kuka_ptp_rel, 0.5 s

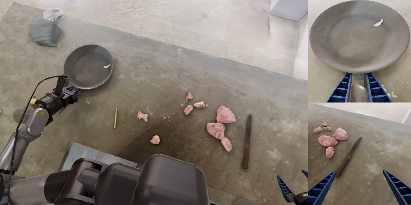R joints 43 -58 -68 -96 57 -80 30, 237 -513 159, 70 38 -60, 47 -88 -1, 101. L joints 40 68 32 -107 -83 -33 -64, 347 517 35, 76 -7 -64, -8 -100 1, 27. Camera 135 25 931, 28 9 -96, 30 -95 0

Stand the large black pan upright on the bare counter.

R: GRIP(100.3)
L: PTP_REL {A1 3.25, A2 0.13, A3 5.79, A4 -3.52, A5 -0.11, A6 -1.49, A7 -3.06}
L: GRIP(0.0)
